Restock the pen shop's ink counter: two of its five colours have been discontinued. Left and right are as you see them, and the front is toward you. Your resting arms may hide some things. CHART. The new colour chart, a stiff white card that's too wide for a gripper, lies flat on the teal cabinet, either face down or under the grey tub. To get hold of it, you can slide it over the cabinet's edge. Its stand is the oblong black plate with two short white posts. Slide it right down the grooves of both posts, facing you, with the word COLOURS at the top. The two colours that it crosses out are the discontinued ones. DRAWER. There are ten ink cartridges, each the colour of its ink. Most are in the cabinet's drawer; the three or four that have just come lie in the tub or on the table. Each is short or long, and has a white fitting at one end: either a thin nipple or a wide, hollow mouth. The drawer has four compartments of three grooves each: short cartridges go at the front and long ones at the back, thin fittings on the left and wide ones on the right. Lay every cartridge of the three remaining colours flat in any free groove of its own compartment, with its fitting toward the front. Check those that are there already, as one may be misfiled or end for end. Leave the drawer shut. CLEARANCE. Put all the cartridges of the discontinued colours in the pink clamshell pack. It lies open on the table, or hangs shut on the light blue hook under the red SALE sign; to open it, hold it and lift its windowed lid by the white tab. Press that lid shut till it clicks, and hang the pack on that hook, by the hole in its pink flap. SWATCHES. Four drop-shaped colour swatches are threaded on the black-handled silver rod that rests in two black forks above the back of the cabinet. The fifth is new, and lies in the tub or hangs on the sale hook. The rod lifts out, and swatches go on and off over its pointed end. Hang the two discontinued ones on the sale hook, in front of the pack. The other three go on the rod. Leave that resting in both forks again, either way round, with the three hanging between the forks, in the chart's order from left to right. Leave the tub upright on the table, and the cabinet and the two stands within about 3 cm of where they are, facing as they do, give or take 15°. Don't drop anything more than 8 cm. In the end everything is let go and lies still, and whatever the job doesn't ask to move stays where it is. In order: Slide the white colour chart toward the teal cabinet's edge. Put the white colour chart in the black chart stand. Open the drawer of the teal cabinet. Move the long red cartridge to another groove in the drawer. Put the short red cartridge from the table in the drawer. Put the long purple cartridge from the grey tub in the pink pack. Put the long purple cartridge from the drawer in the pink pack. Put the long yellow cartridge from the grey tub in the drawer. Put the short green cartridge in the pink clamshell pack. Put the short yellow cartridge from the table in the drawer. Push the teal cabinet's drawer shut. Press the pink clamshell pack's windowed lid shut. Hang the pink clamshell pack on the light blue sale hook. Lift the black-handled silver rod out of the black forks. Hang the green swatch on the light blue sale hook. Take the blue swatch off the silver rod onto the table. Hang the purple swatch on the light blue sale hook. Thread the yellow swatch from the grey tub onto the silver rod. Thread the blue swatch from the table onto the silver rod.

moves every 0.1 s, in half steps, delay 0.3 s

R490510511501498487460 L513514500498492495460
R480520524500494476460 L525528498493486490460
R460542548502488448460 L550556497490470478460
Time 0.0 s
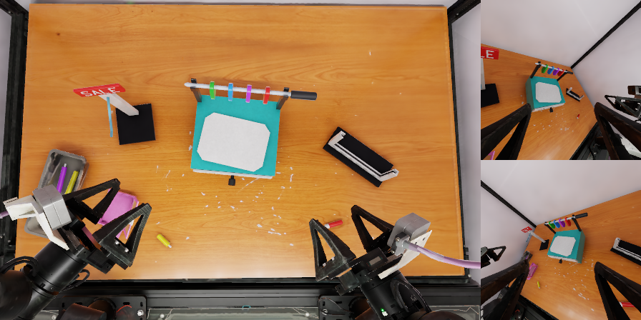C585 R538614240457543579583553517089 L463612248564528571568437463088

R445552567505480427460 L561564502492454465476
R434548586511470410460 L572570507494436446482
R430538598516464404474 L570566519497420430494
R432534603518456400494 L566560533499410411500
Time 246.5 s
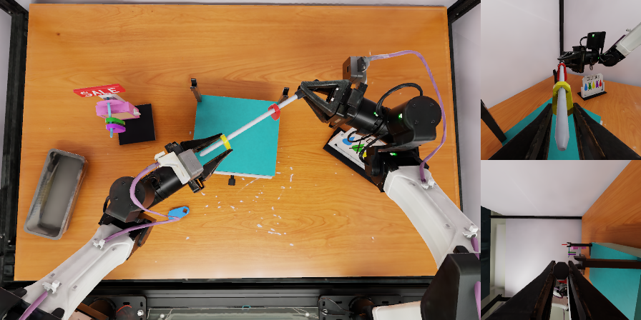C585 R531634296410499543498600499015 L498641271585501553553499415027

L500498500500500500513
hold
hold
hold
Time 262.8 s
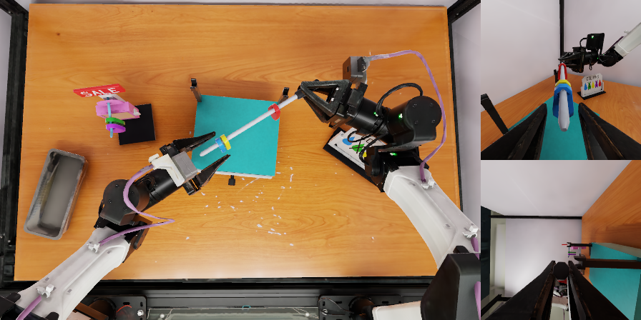C585 R531633296410499543499600499015 L496641270585501553553499415043

L502502496
L502502496
L502502496
L482502487
L464502479
L436504462
L415498445
L418474435499496497500
L429456434495496497500
L452446442478488501500
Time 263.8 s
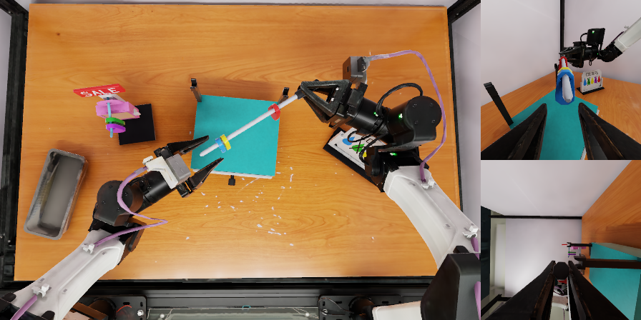C585 R531633296410499543499600499015 L490645268585504553553497415043

L463456452458482505500
L473476472434470514500
L478494496416460519500
R497498501500508500490 L488506521411456525500
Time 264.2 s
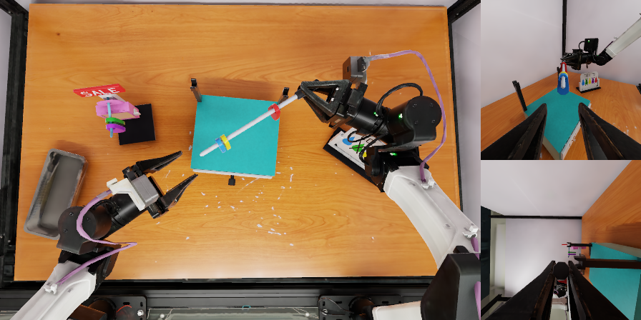C585 R531633296410499543499600499015 L480635259583503556556497417043

R495496502500516500490 L486522531411452529500
R497494503500528500490 L486538535418452535500
R499488502500536500490 L489546539425454538500
R497480503504538500490 L494544546433456540500
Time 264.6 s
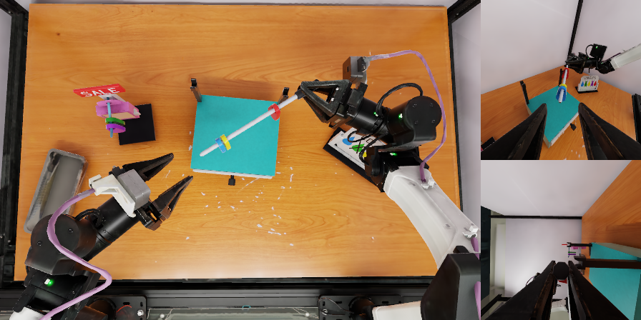C585 R531634296410499543499600499015 L480623259575522563566482427043

R499478506504540500490 L496534551441456541500
R504482511504540500490 L504522563448456544500
R506488511504540500490 L510516573454458547500
R507490510504538500490 L516518580458460547500
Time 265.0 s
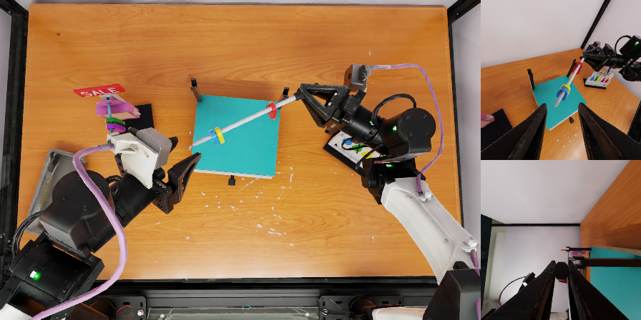C585 R531634296416501554499600497015 L483623268558552563581474447043

R507490508506538501490 L516522580463462547500
R507486508506538501490 L504528557470468541500
R509482509509538500490 L493528534475474535500
R510478507509538500490 L475526502479482526500
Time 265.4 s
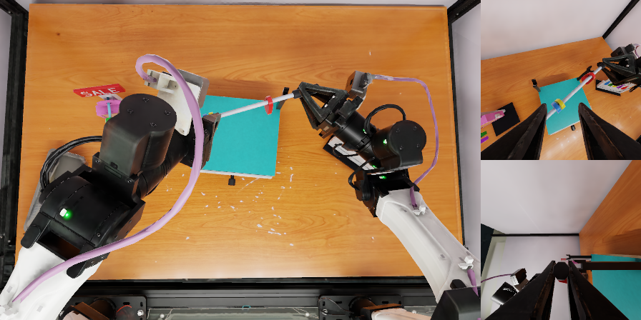C585 R531634296425502567499600496015 L491622283538572558591481463043

R511478505509538500490 L470516488485486517500
R511480505509538500490 L471510482490488511500
R511482505511536501490 L477506487494490508500
R512490503511532501490 L483500494499490506500
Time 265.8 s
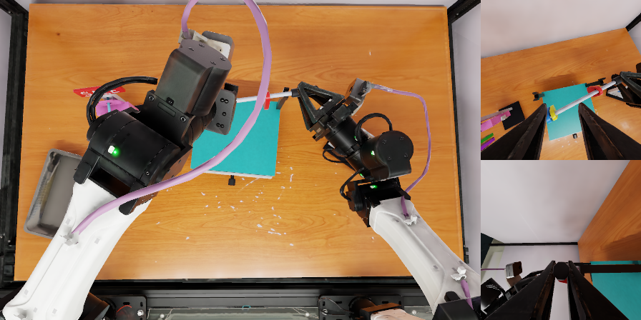C585 R531635297436504577500600495015 L494624292524581554596491472043

R514498504511526501490 L486498498500490504500
R513492501511520501490 L489496499501492503500
R508488502511514501490 L494494499
R504488500508508502490 L498494499
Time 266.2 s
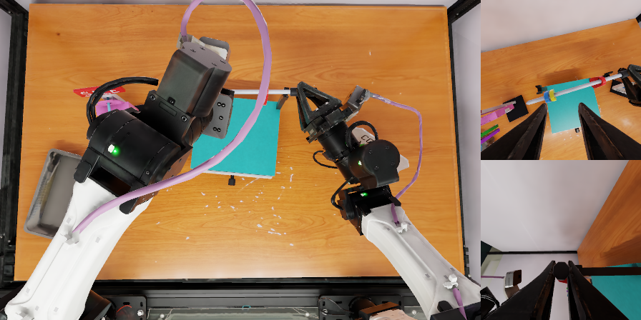C585 R531635297447504585500600495015 L492626290520584551596493474043

R501490498508506502490 L502494501
R499492497506504501490 L503496499
R499492497506504501490 L503496499
R499492497506502501490 L503496499
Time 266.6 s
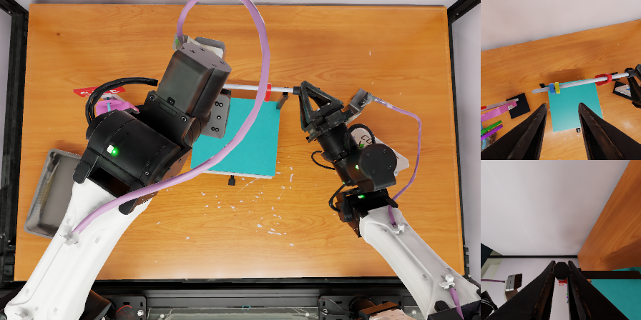C585 R532635298451503587500600497015 L490626290517584551597494477043

R500494500
hold
hold
R500504500
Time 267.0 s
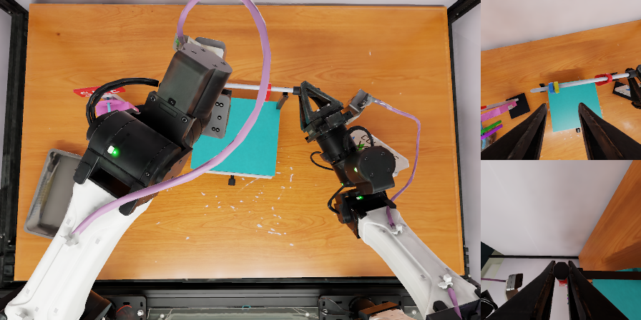C585 R532634297452501588499600499015 L490626290517584552597494477043

R500506500
R500508500
R500508500
R500508500
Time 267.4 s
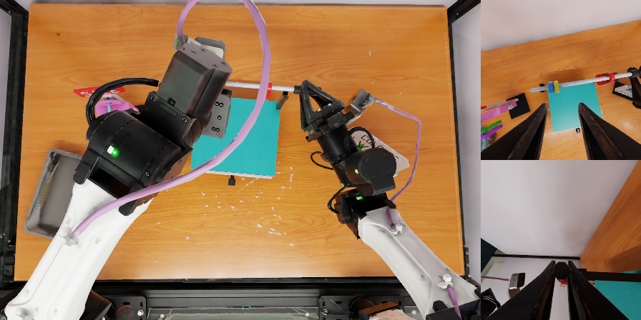C585 R532633297453499588499600501015 L491626290517584552597494477043

R499506502
R499506502
R499506502
R499504502
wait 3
R500506500
R499510502
R499514502
R499514502
R500506500
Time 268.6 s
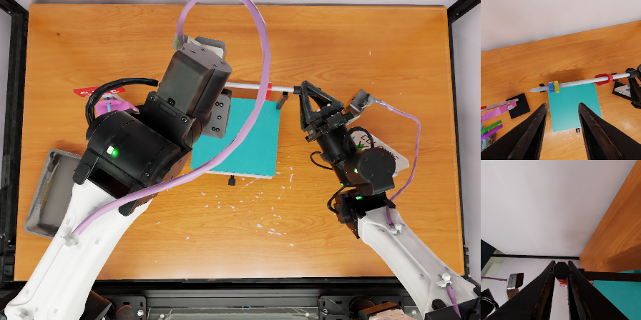C585 R532634297453500588499600500015 L491625290517584552597494477043

R501496498
R502492496
R502490496
R502492496
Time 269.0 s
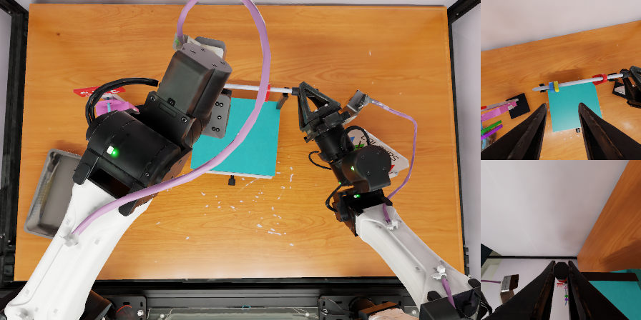C585 R532637298453502588500600498015 L491625290517584552597494477043

R501492498
R501496498
R501502498
R501508498
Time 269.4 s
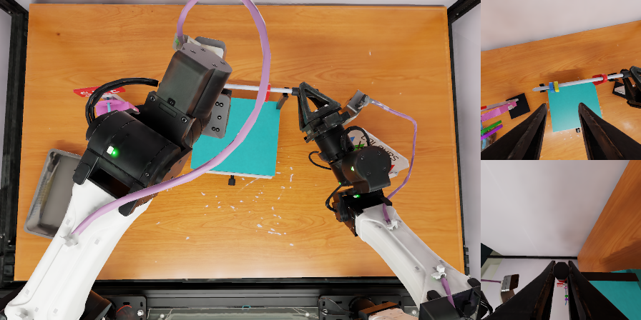C585 R532637298453501588500600498015 L491625290517584552597494477043

R500514500
R500518500
R500518500
R500518500
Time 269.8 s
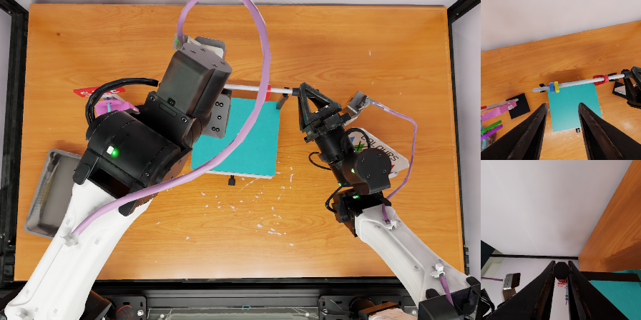C585 R532637297453500588499600500015 L491625290517584552597494477043

R500518500
R500514500
R500512500
R500508500
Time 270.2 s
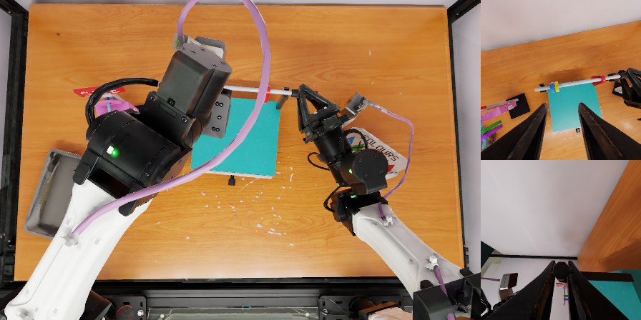C585 R532639298453499588499600500015 L491625290517584552597494477043

R500506500
R500506500
R500506500
R500506500
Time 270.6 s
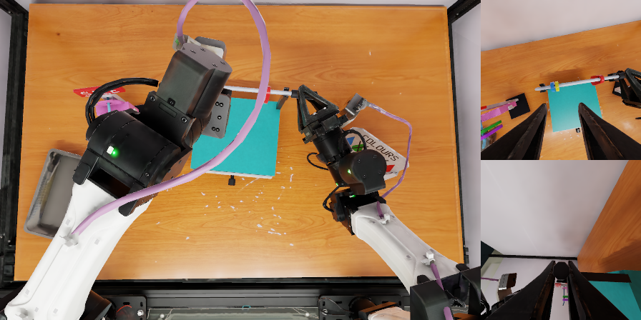C585 R532641298453499588499600501015 L491625290517584552597494477043

R500504500
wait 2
R500502500500502500527 L486498491503500499500
R500502500500502500527 L473498483
R500502500500502500524 L449498459504504500500
R500506500 L433488445510504498500
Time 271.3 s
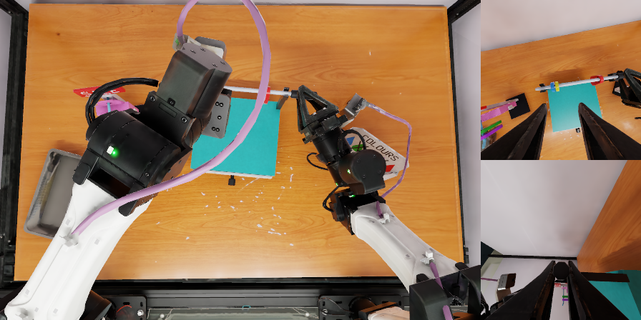C585 R532641298453499588499600500015 L491625290517584552597494477043

R498508499 L415486432514506498500
R498508499 L405482429518506495500
R507506490 L410488436518506495500
R514504480 L421496446515506496500
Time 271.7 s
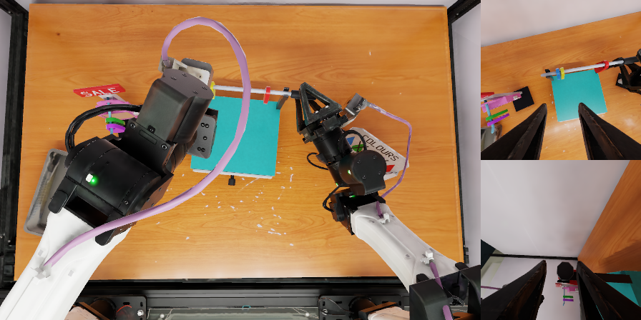C585 R532640298453498588499600502040 L483626281517584551597496475043

R522502466 L448506465510506498500
R529488456 L464516479504506500500
R530478459 L483524494
R528478464 L492528503
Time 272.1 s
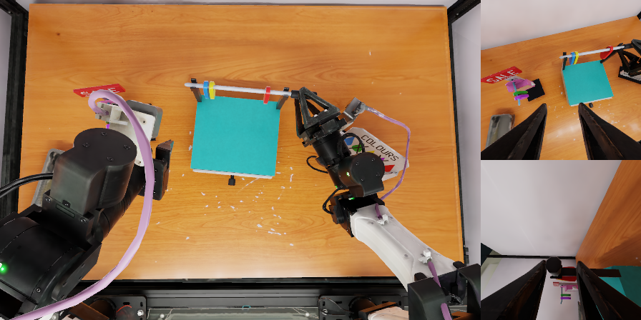C585 R533644296453501588500600499040 L468620268519579558596496473043

R529472467507500499500 L497528505
R531466462508498497500 L499526506
R532458455508496482500 L497526505
R530450454509496467500 L497526505
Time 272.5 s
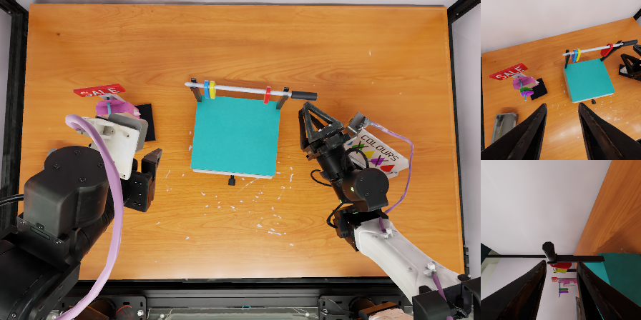C585 R536646289454503589500600496040 L465620266521577560596497471043

R532450444505492443500 L496524505
R538464432500488423500 L498516504
R549482414492480404500 L500510504
R554498402484474391500 L503506503
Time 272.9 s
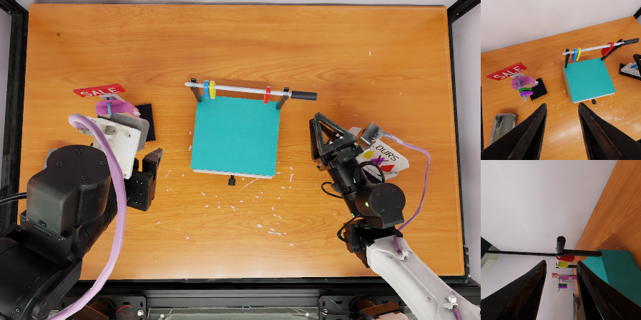C585 R540639283454503589508600501040 L465621266521578559596496471043

R552510398480466391500 L501506503
R547506398477458397500 L500506500
R536514409477458417500 L500506500
R524524419477462436500 L500506500
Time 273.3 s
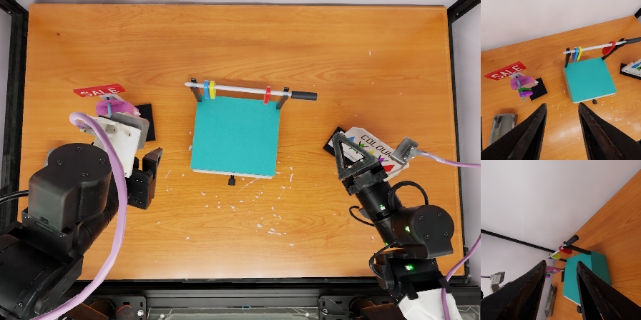C585 R547629271454517587546588508040 L465622266521578559596496471043

R509532438478470461500 L500506500
R501524456483480479500 L500506500
R497504472493486490500 L500504500
R499486484499492497500
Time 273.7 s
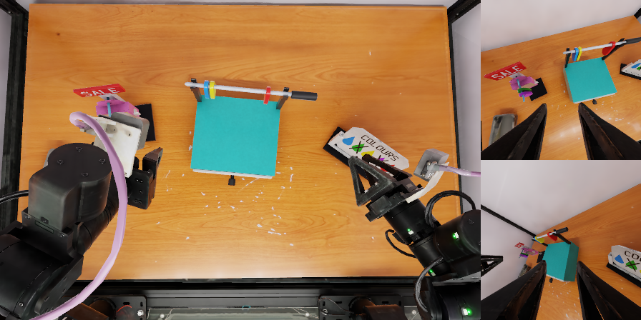C585 R554627262453540579575564513040 L465622266521578559596496471043

R498476490503494499500
R500474491
R501474494
R500482496
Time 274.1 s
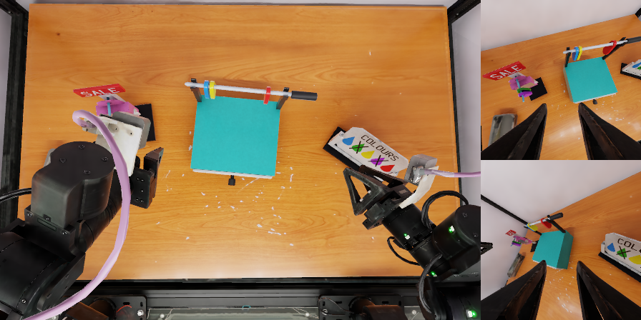C585 R553632258451548573579560513040 L465623266521578559596496471043

R501494498
hold
hold
hold
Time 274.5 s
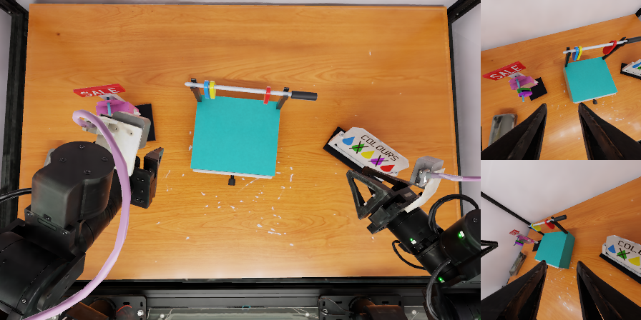C585 R554629257450547573579560516040 L465623267521578559596496471043

hold
hold
hold
hold
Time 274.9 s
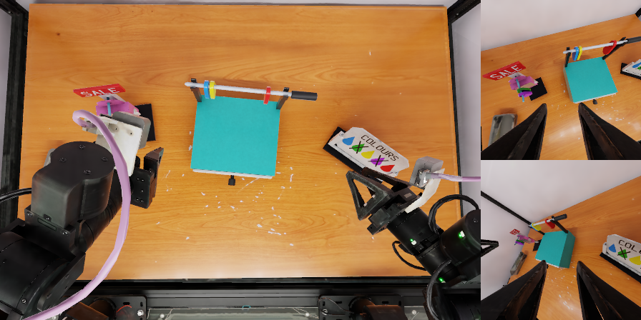C585 R553629257450547573579560516040 L465623267521578559596496471043

hold
hold
hold
hold
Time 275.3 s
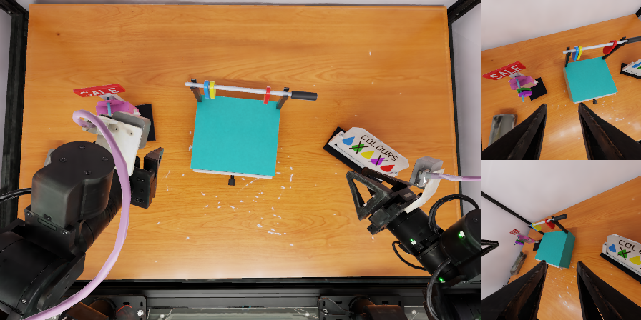C585 R553629257450547573579560516040 L465623266521578559596496471043

hold
hold
hold
hold
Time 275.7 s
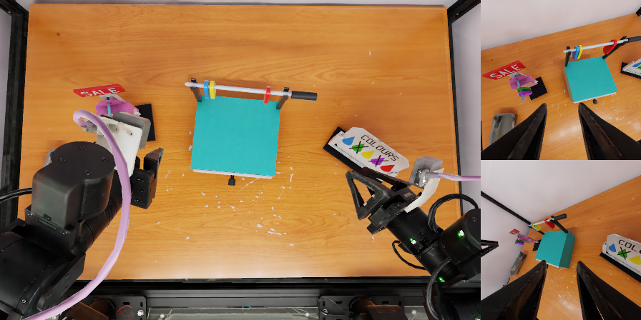C585 R553629257450547573579560515040 L465623266521578558596496471043

done
